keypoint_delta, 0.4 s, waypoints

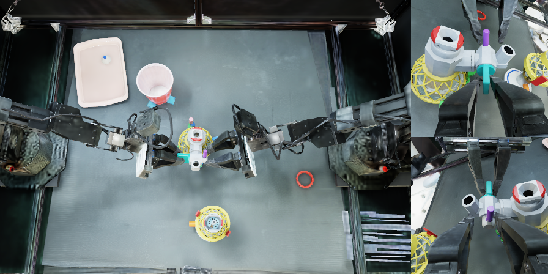R 14 795 172, -94 30 -18, -7 35 93, 24. L -57 810 173, 89 44 -14, 6 -40 -91, 7. Camera 934, 1 96 27, 100 -1 0

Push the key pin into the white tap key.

R514493505497497501498500509 L500501496498506503499500490
